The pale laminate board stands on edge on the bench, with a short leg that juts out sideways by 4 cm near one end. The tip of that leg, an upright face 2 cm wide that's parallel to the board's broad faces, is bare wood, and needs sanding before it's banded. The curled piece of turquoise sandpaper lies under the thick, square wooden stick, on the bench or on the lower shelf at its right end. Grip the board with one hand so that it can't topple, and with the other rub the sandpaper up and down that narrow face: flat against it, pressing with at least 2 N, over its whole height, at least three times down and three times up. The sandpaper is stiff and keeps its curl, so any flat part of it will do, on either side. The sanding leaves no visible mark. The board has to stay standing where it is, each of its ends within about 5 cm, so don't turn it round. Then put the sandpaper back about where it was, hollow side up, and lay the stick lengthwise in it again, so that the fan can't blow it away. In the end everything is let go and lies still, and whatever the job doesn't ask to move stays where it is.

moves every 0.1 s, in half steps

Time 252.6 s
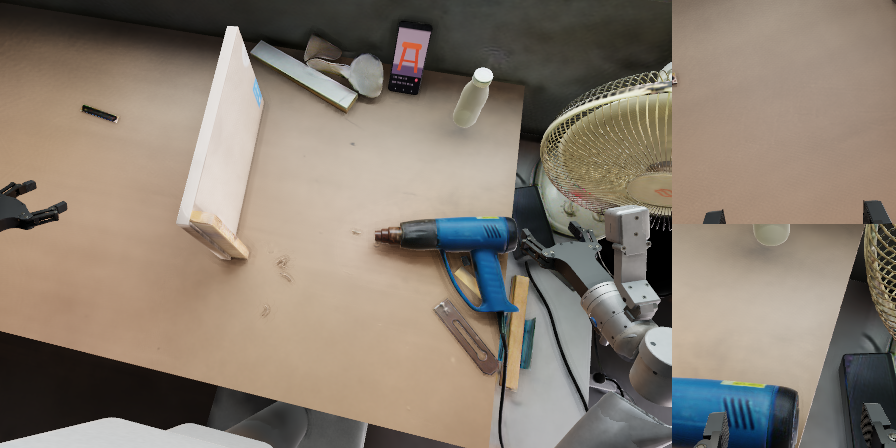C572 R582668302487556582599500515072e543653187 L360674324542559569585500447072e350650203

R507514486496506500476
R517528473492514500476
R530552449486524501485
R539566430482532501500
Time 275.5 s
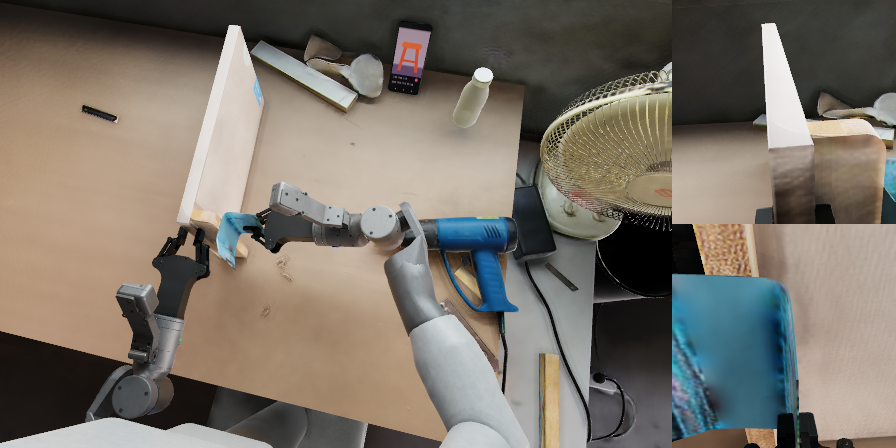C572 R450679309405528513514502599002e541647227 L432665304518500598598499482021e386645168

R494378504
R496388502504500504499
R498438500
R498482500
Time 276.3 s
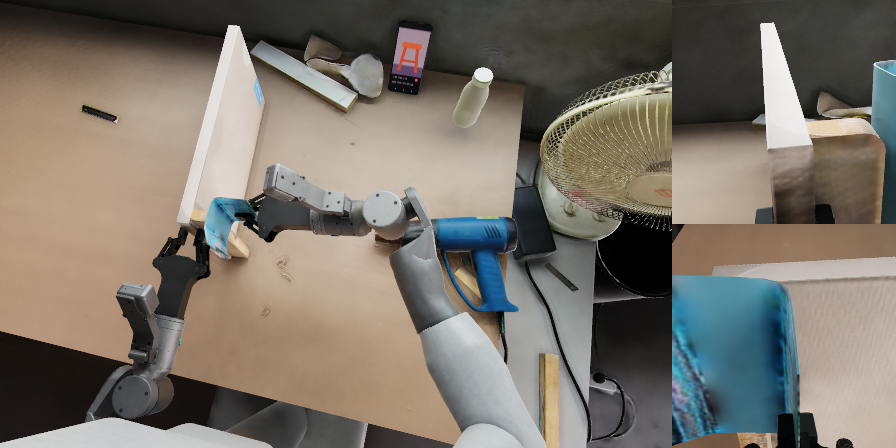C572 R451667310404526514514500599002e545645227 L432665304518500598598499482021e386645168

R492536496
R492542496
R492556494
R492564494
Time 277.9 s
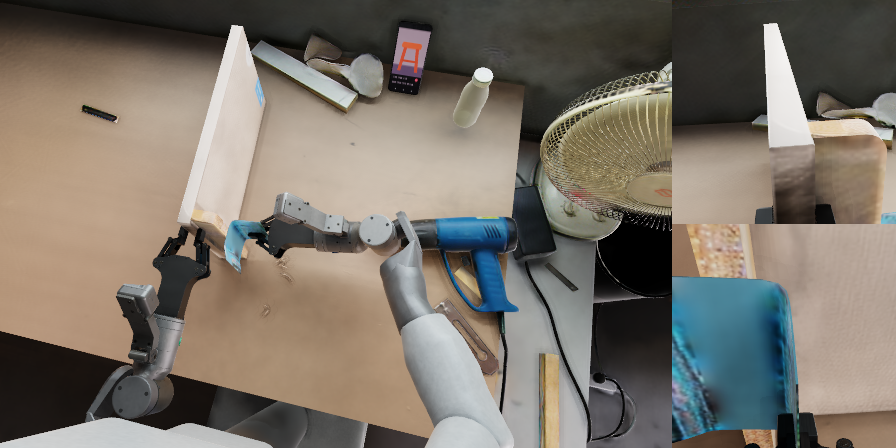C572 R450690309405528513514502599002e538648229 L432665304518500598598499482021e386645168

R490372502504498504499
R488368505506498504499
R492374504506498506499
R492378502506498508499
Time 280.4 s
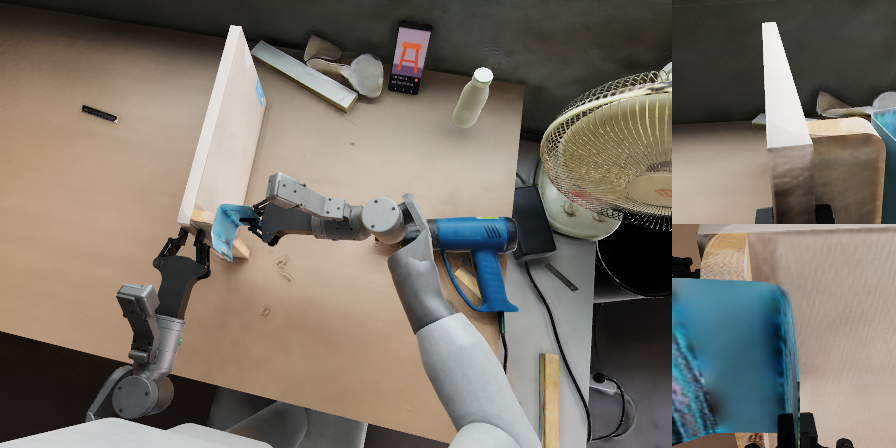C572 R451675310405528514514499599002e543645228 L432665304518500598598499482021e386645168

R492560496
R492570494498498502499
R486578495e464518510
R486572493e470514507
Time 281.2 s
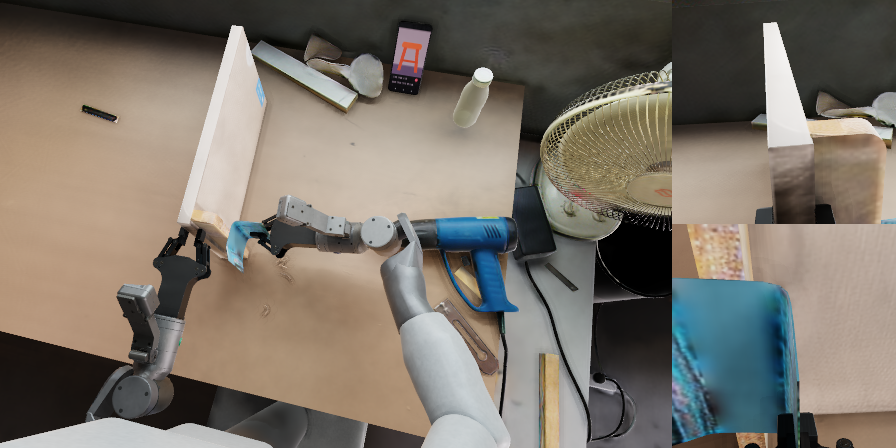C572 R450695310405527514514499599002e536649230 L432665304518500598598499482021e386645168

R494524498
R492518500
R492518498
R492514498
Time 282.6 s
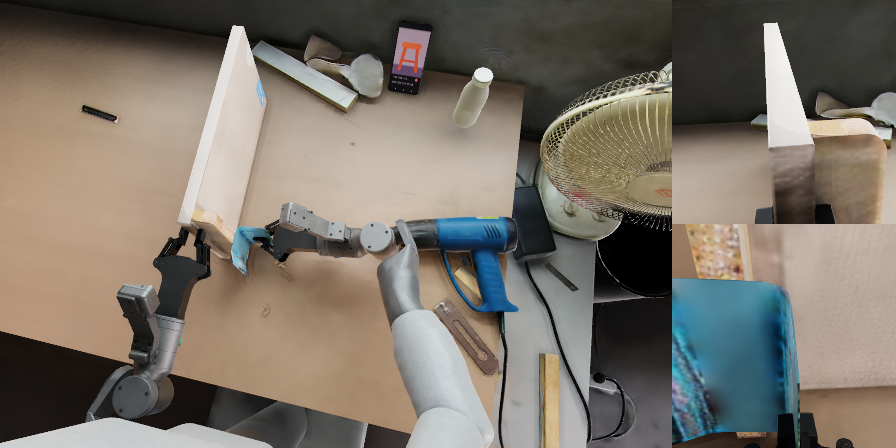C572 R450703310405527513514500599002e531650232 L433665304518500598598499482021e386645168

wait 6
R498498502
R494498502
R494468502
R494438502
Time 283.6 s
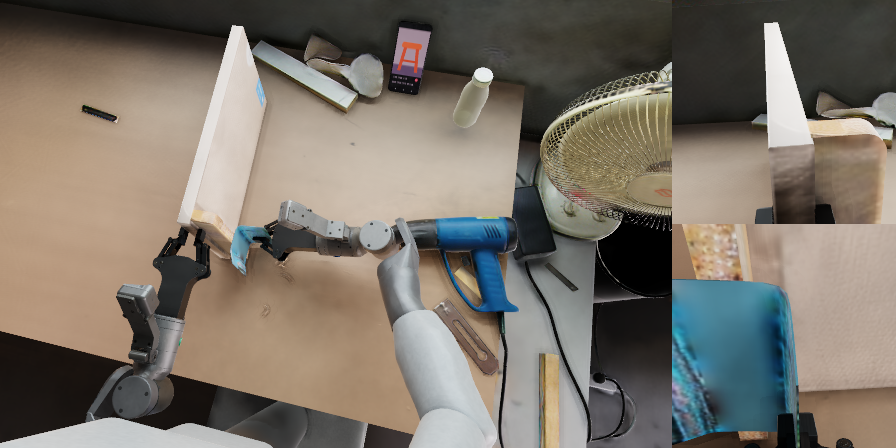C572 R450700310405528513514501599002e533650231 L432665304518500598598499482021e386645168

R494400502
R498382500
R498374500
R498374500
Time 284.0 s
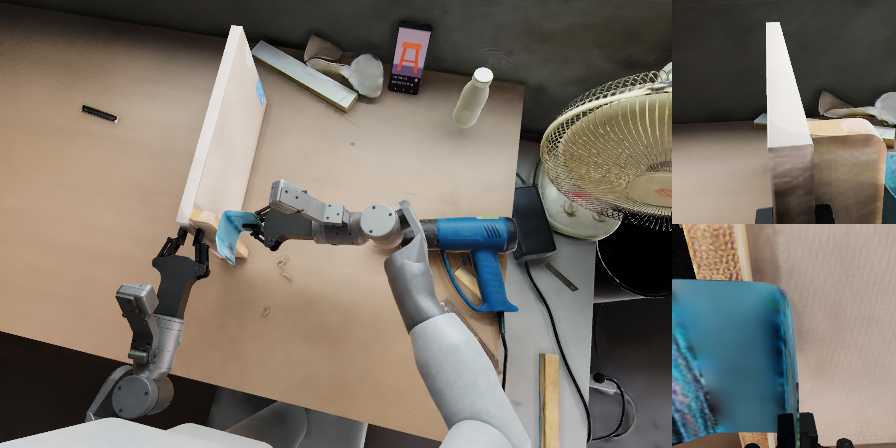C572 R450678310405527513514501599002e542646228 L432665304517500598598499483021e386645168

R498384500 L504498500
R500392500 L504498500
R496442500 L504498498
R492488502
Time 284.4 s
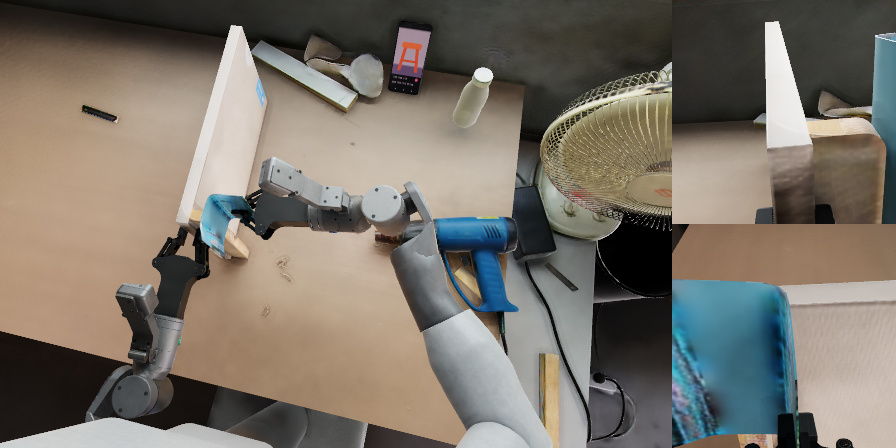C572 R450663310405527513514500599001e546643228 L432665304518500598598499482021e386645168

R494516500
R496526500
R498536498 L504500500
R496540494 L504498500
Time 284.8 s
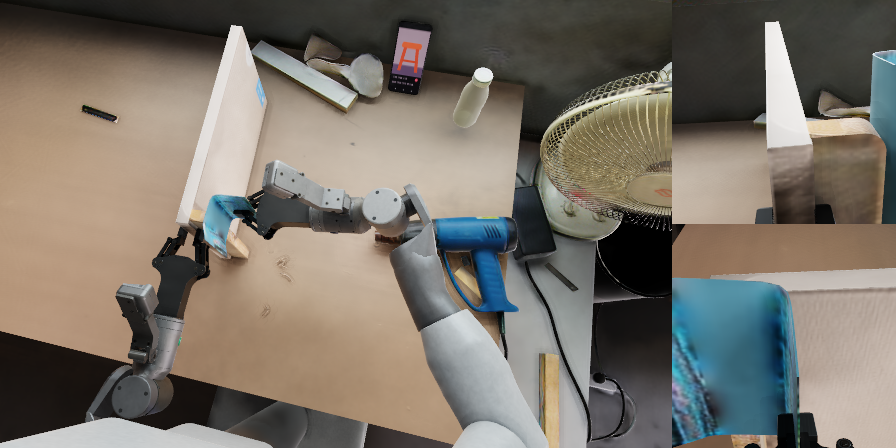C572 R450666311404526514514499599002e545644228 L432665304518500598598499482021e386645168

R498546492
R502552492
R500586494e478520493
R496592492
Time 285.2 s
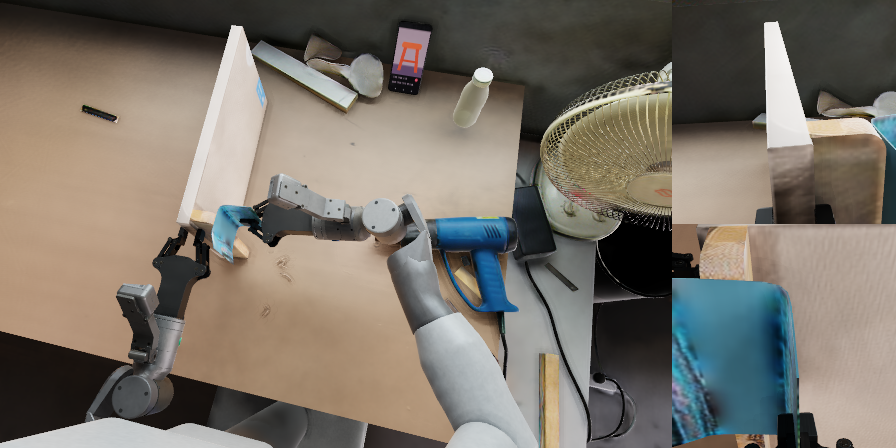C572 R451676310404526514514499599002e542646228 L432665304518500598598499482021e386645168

R494572498
R496578494
R496588496e470516505
R493588488492500498499
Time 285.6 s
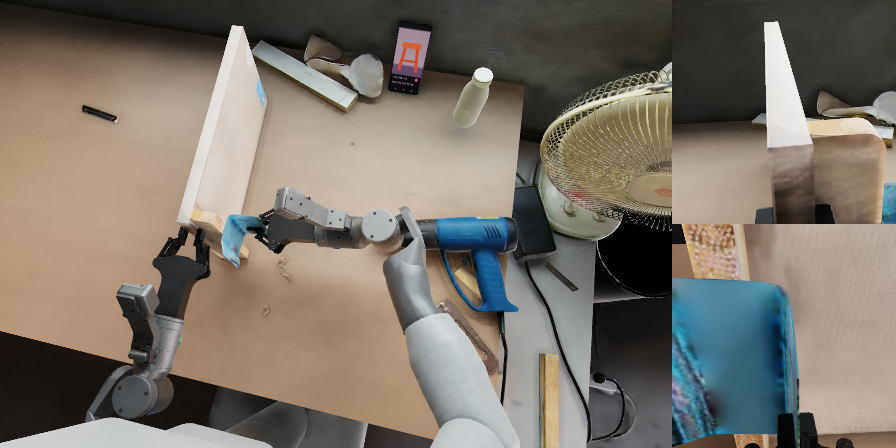C572 R451688310404526514514499599002e538648229 L432665304518500598598500482021e386645168

R494568496
R496556494
R494552492
R490582494e459510518
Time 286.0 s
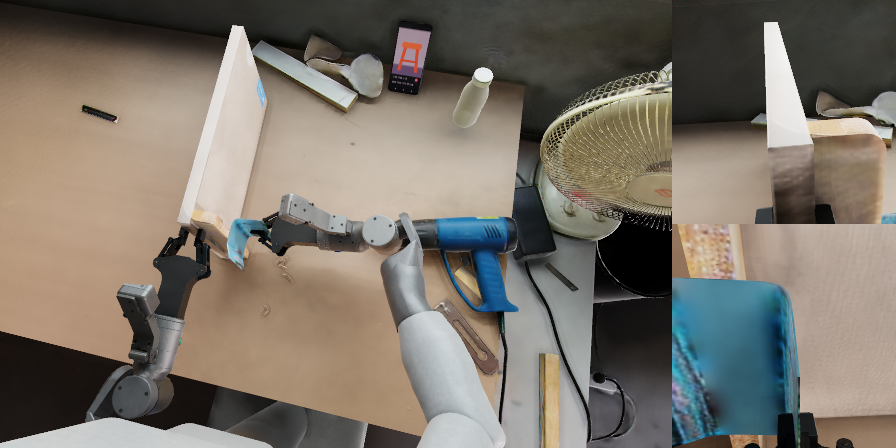C572 R451695311404524514514498599002e535650230 L432665304518500598598500482021e386645168

R490538490e486504505
R491490484494500496499
R490424490
R492392490
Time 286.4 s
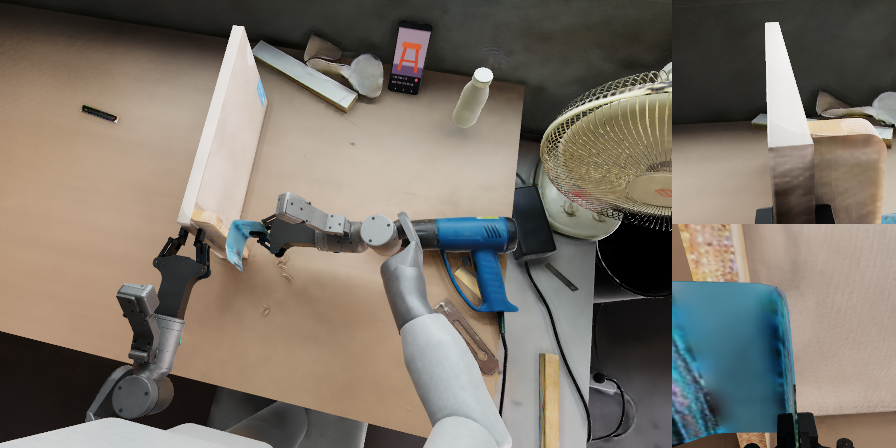C572 R450691310405527514515502599002e537649229 L432665304518500598598499482021e386645168

R494372498
R498370500
R502378500
R504382500e528478501
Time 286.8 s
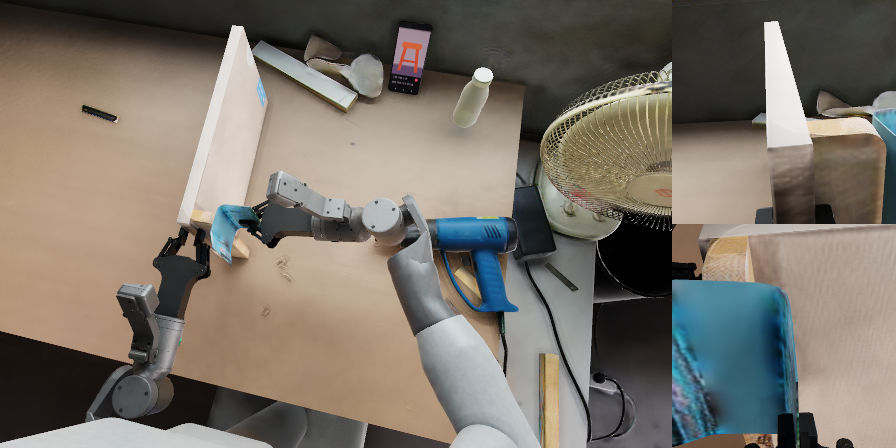C572 R451669309405527513515502599002e544645227 L432665304518500598598499482021e386645168

R504406504508498502499
R498478500
R496502498
R496502500
R500500500
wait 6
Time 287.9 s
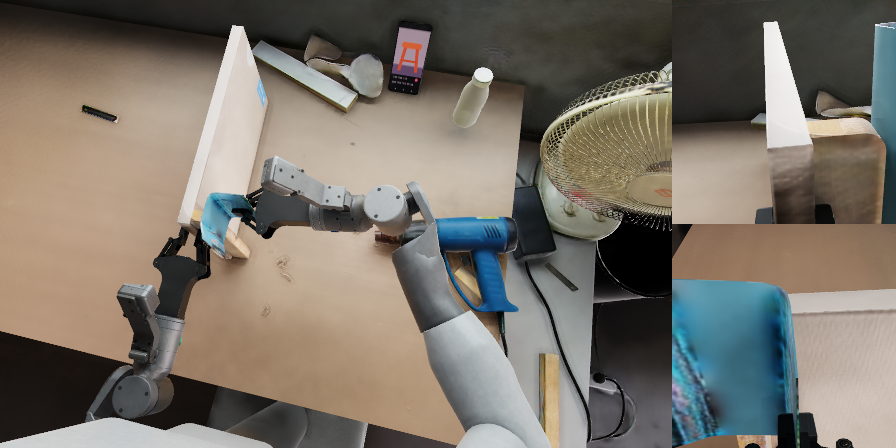C572 R451661310404526513514500599001e546644228 L432665304518500598598499482021e386645168

hold
R500508498
R498516498
R498524498
R496532498
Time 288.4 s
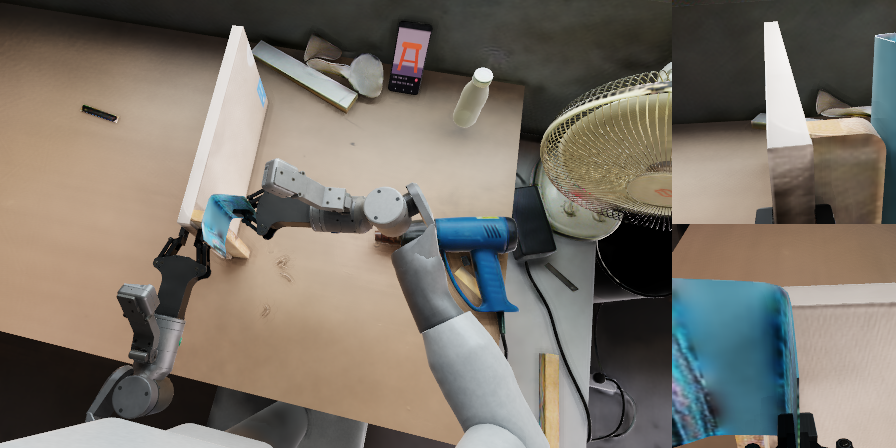C572 R451663310404526514514499599001e545644227 L432665304518500598598499482021e386645168

R496534498
R498538496
R498546496
R498552496
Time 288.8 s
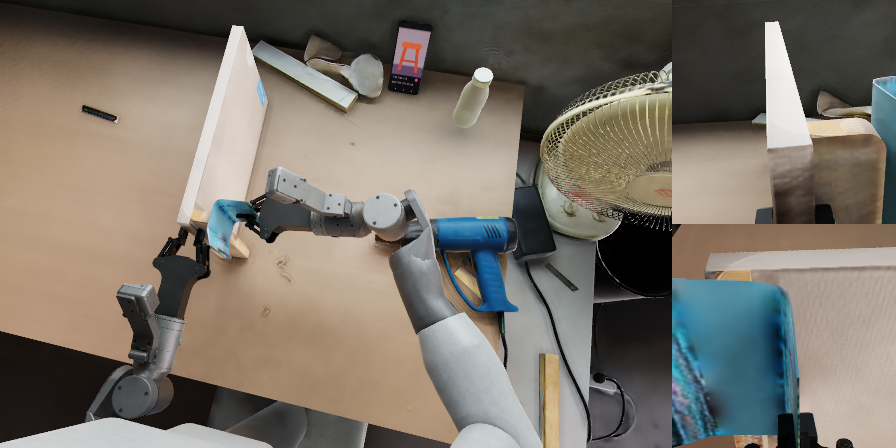C572 R451670310404526514514499599001e544645227 L432665304518500598598500482021e386645168

R498560496
R498570494
R494578494
R492582494
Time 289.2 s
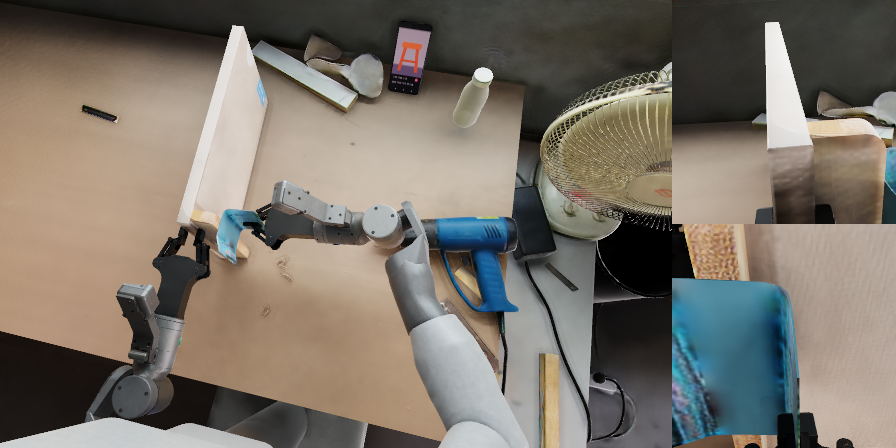C572 R451681311404525514514498599002e540648228 L432665304518500598598500482021e386645168

R494562494e478508509
R492578490494498498499
R492604492e459514518
R491584484492500498499
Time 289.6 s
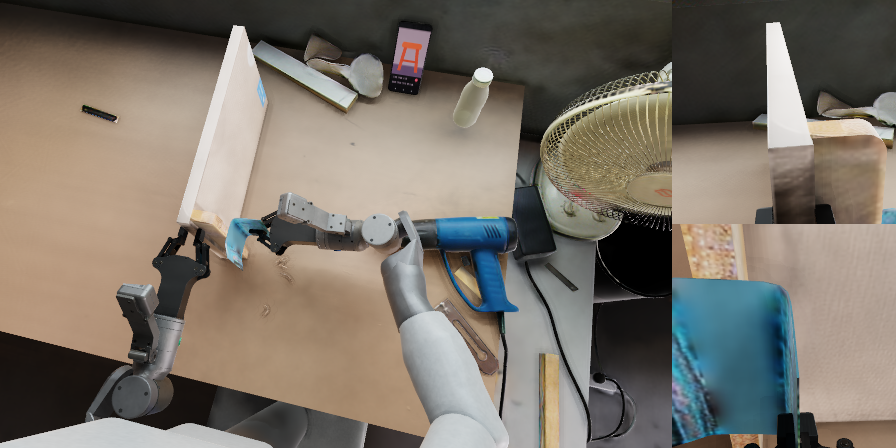C572 R450694310404525514514499599002e535649230 L432665304518500598598500482021e386645168

R494552492
R494558496
R496514494499498512499
R498458494501498526499
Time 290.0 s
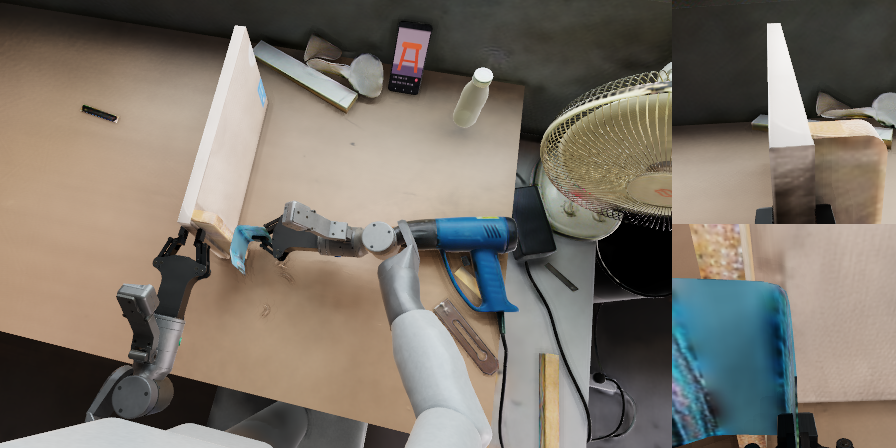C572 R450698310403520513513500599002e531651231 L432665304518500598598500482021e386645168

R498412500503500532499
R496394500504500534499
R498382500506500534499
R502386500506500534499
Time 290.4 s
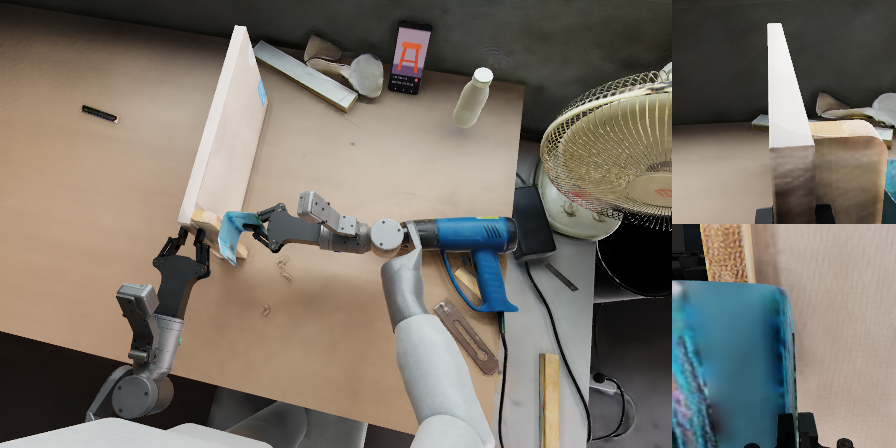C572 R450677310401496513513500599002e533651229 L432665304518500598598499482021e386645168

R500392500503500520499
R498404500502500506499e543484488
R498438498e534484496
R496480496
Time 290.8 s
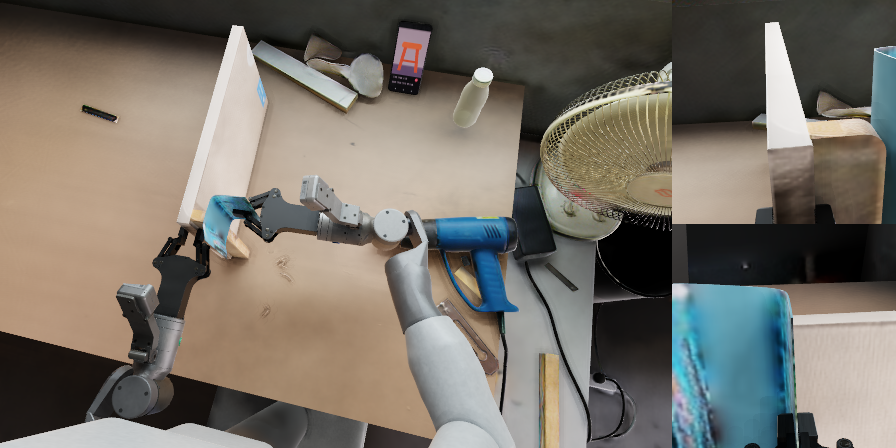C572 R450662310401490514514500599002e537649227 L432665304518500598598499482021e386645168

R496498496
R498500496
R500500500
hold
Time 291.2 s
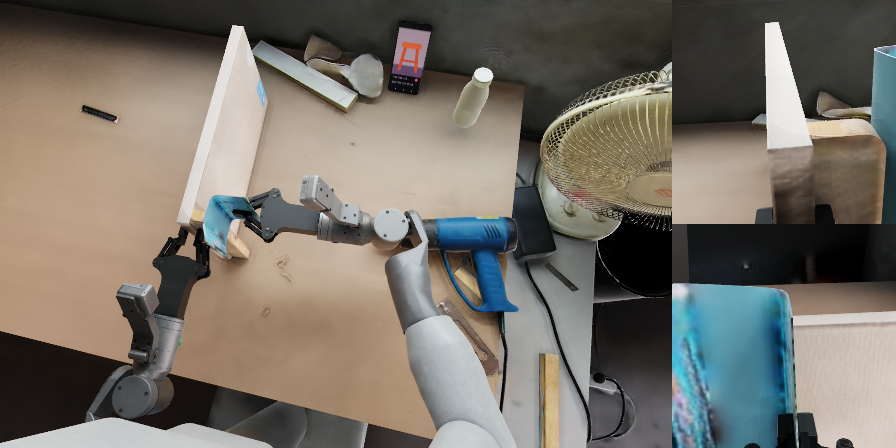C572 R450662310401490513513499599002e538649227 L432665304518500598598499482021e386645168

hold
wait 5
R520500497 L500500500500502500524
R542500494 L500500500500502500524
R582502492500506498500 L496502500500498502520e459510518
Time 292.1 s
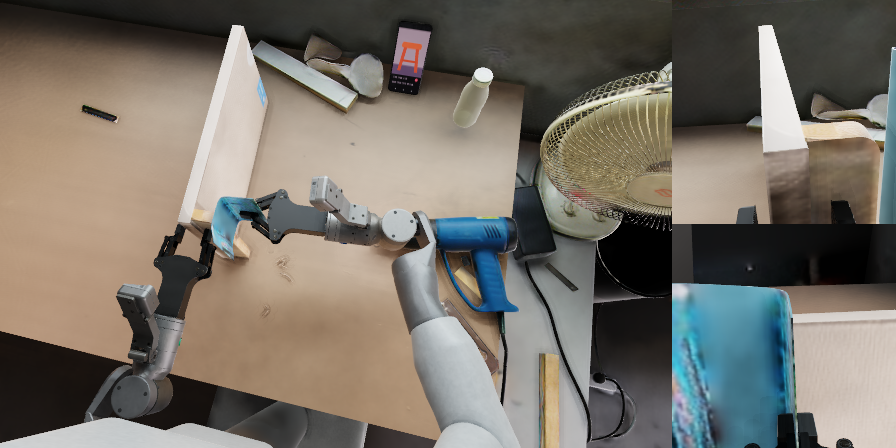C572 R455662309401490513513500599002e541648225 L433664304519499598598499481041e385645169

R610502489498512496500 L494504500498498502505e447514526
R633502484494526490500
R643502479489538486500e595456387
R647502475487546485500 L491504478500504500500e442490511
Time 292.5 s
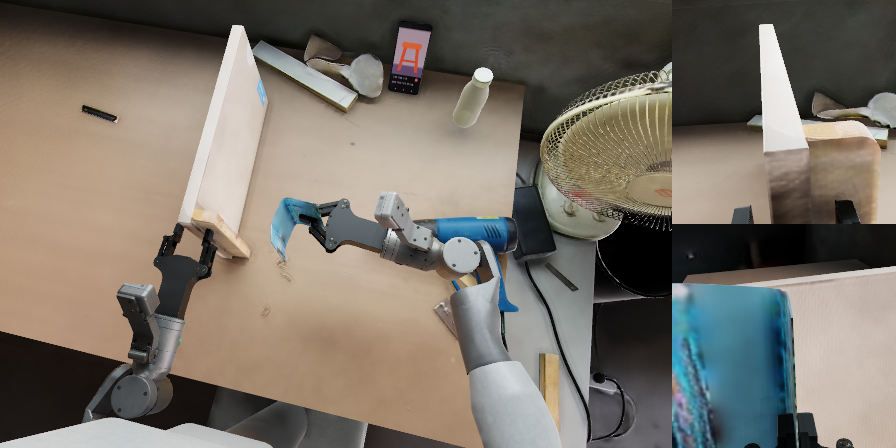C572 R482661307406497535535503594002e556641209 L432664303519499598598499481044e378645171

R641502473487550485500 L490504456500512502500e416470504
R637502472487550485499 L491506440498526502500
R637504468487550483500 L483506435498534502500
R637502470485550483500 L482506447498528504500
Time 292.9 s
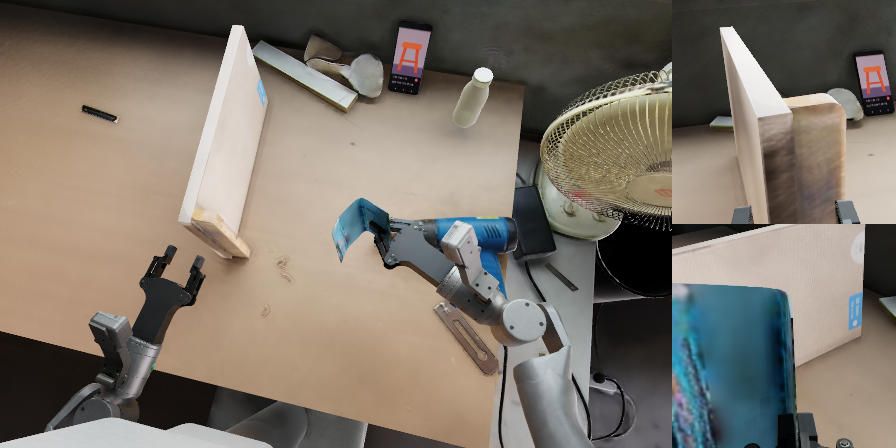C572 R512660303427509568568505573002e569621188 L430664292537499593593500463044e362636170

R635504468485548483500e539362436 L484506461498520502500
R634508464483548483500e533332478 L491504480498510500500
R634514460481548485499 L496506494
R628528450477542485499
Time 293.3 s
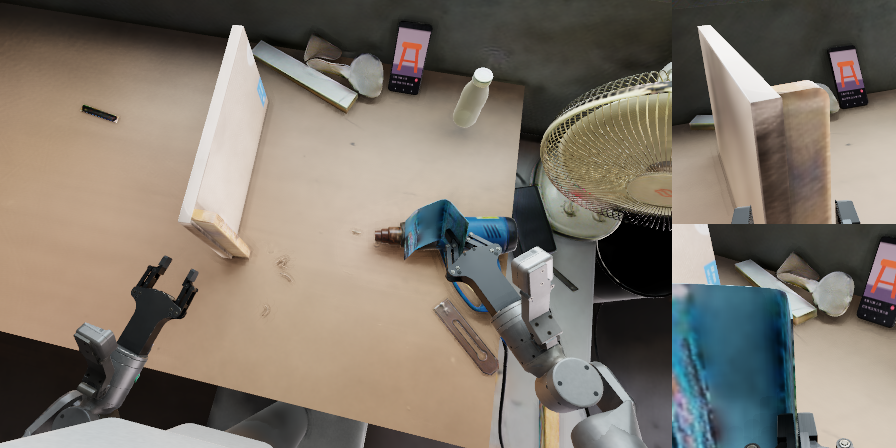C572 R542659298459522589591503542002e575588185 L429665288543499590590500457044e355630171

R625540442473538487499
R629538440473536489499
R631532440476536491499
R629534438478534493499e487466489
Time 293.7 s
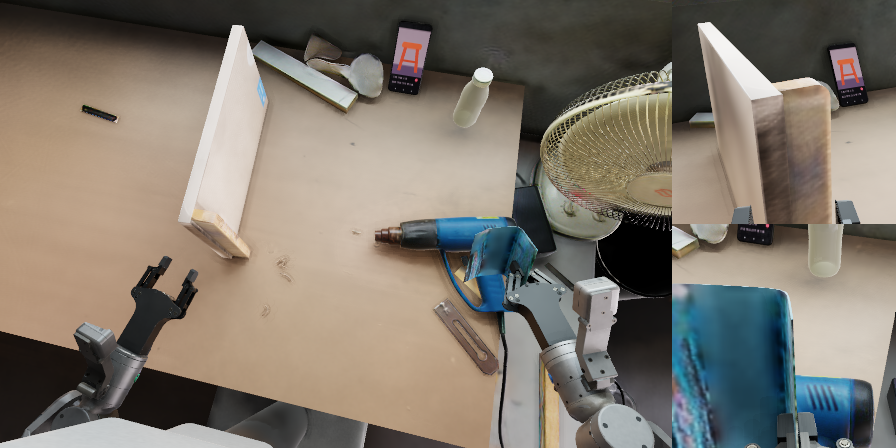C572 R569666286486540591599503514002e572568194 L429665288543500590590500457044e354630172

R627538434478532495499e491482478
R629536436478532497499
R627536436476532497499
R617554434472528497499
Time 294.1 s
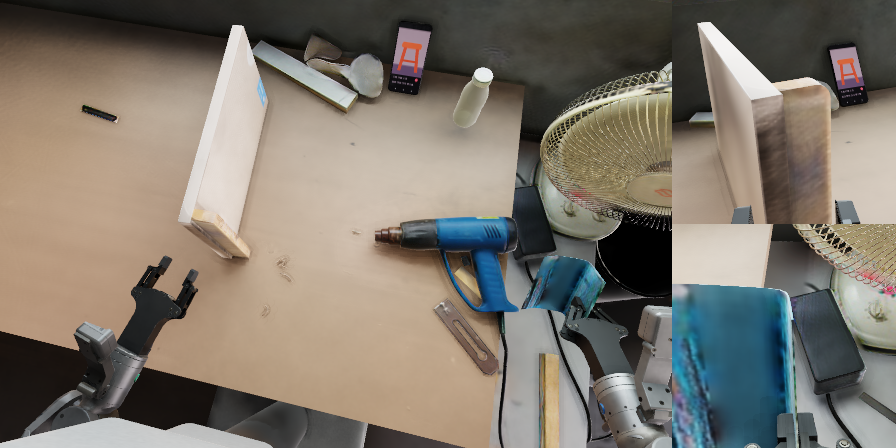C572 R595675273507555583599503490002e572567191 L429665288543500590590500457044e354630172

R607572435470526497500e507526484
R575604442466520502500e517554477
R548622456464514504500
R523632469464508506500
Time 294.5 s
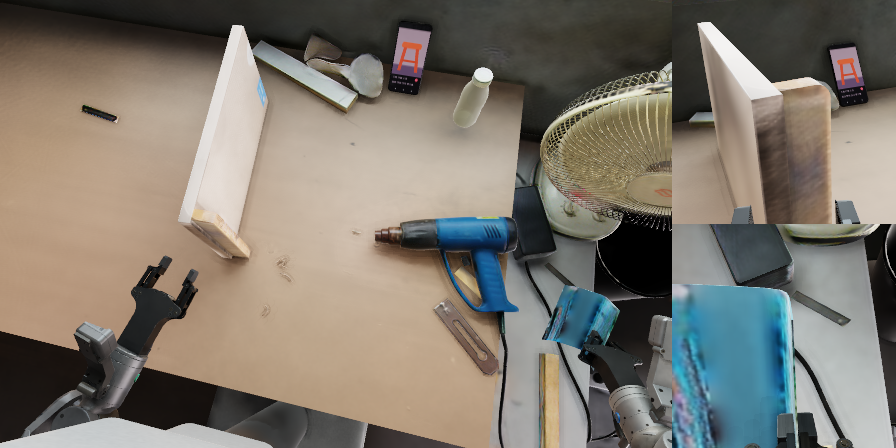C572 R608699261515575564597500477001e574579187 L429665288543500590590500457044e354630172

R507636476466504508500
R499638480464504510500
R501638484464506510500
R496630500462506510500
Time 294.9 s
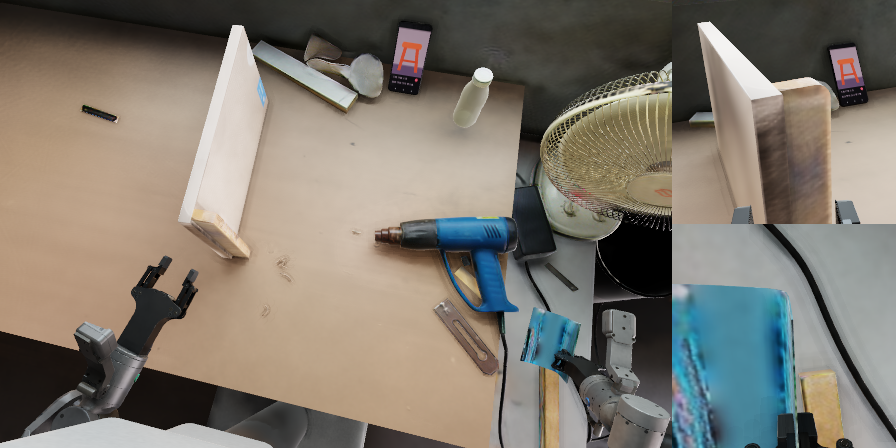C572 R607729253511592537597498476001e573608182 L429665288543500590590500457044e354630172

R486628511457506514500
R479610525465504512500
R475596529470502509500
R483574517480500507500
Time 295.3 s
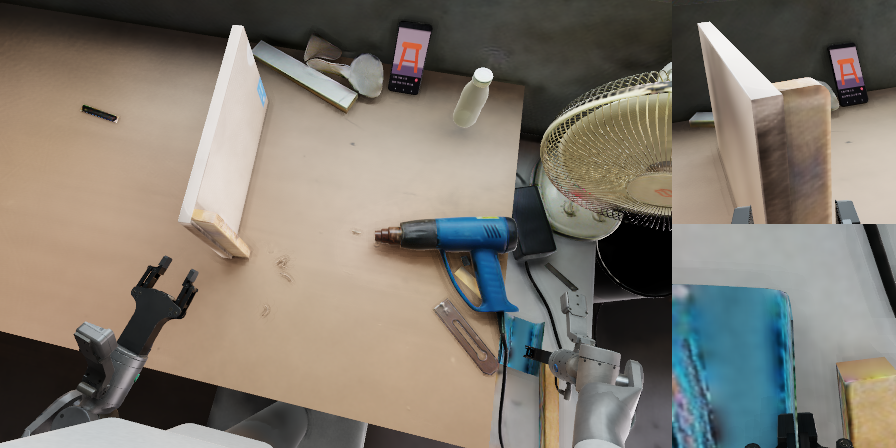C572 R602753255503599512597500476001e564633198 L429665288543500590590500457044e354630172

R495552514490502502500
R506534502
R502526502
R504512498
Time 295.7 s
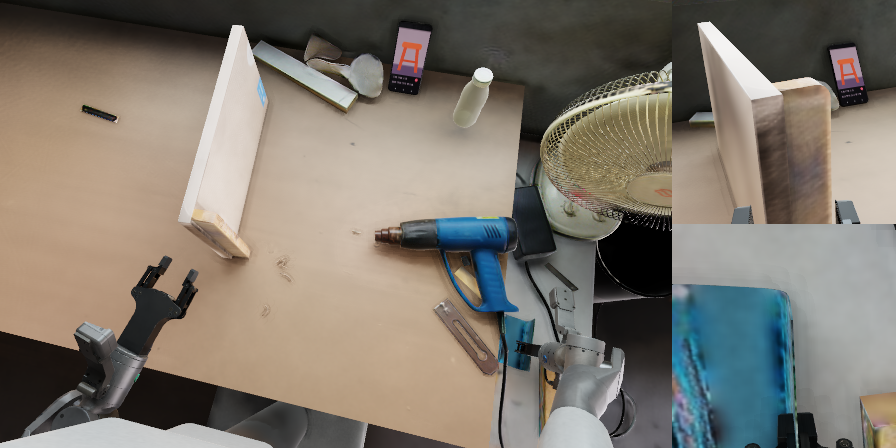C572 R601760256502600509597500475001e559639208 L429665288543500590590500457044e354630172

R504504498
R504500498
hold
hold
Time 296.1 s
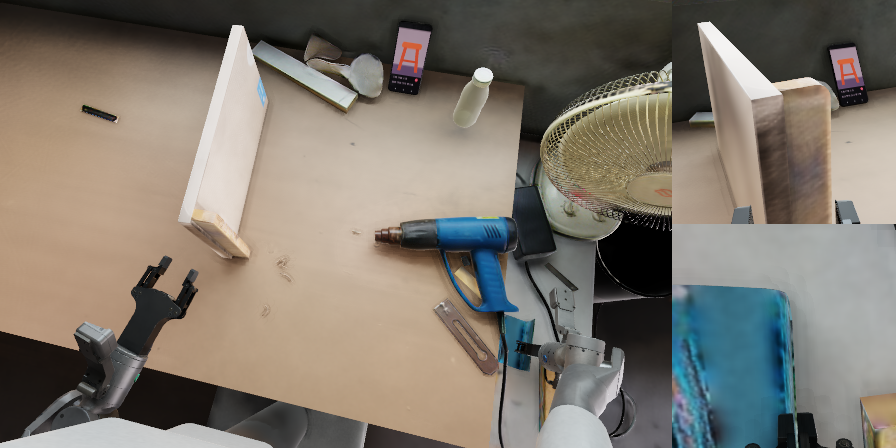C572 R601760256502600509597500474001e559639209 L429665288543500590590500457044e354630172

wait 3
R504500498498498500529
R504500498498498500529
R502500500500500500521
R502500498500500500505
